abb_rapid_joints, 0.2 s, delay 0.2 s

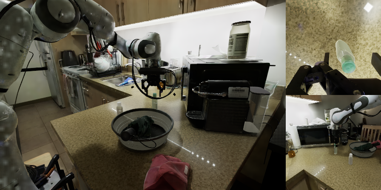R joints 20 32 -18 -87 10 116 -34, 689 67 104, -2 -1 -100, -57 82 0, 74. Camera 98 -512 400, 62 71 -33, 74 -67 -4
MoveAbsJ [20.0,32.1,-17.9,-87.0,10.0,116.1,-33.6], vmax, fine, tool0;
g_MoveTo 74.2;

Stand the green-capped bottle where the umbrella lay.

MoveAbsJ [19.1,35.1,-16.9,-88.2,11.8,121.9,-34.9], vmax, fine, tool0;
g_MoveTo 69.6;
